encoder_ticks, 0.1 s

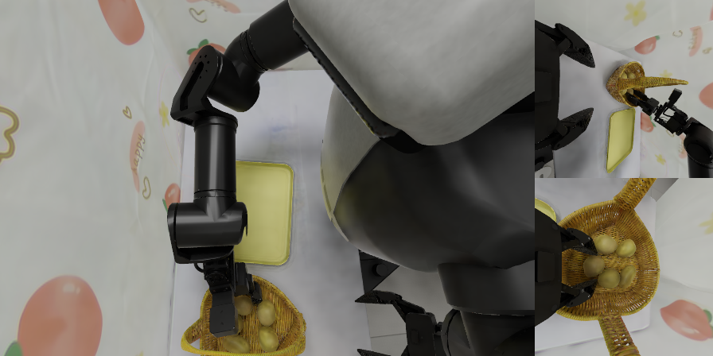R joints -59 -3 92 -87 -45 55 15, 281 207 28, -9 47 -88, 100 7 -6, 58. L joints 96 19 2 -120 9 -35 5, 27 263 115, 80 -12 -58, -14 -99 1, 92. Camera 207 134 808, -3 -32 -95, -99 10 0
1380,2018,3094,1059,1538,2677,2216,58,3143,2267,2076,686,2151,1652,2102,92

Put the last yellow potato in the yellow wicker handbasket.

1380,2018,3094,1058,1537,2678,2217,62,3143,2267,2076,686,2151,1652,2102,92
